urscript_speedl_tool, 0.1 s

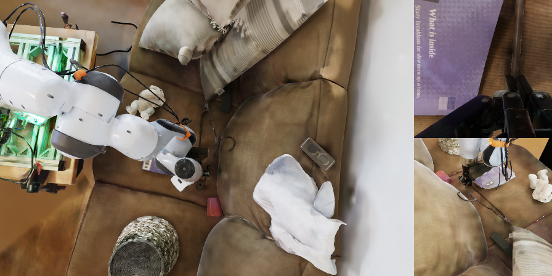R -47 1249 26, 10 99 -2, 99 -10 -7, 6. Camera 1406, 0 99 15, 100 0 0

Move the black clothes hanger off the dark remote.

speedl(in_tool([0.000, 0.000, 0.000, 0.00, 0.00, 0.00]), a=5)
rq_move(157)
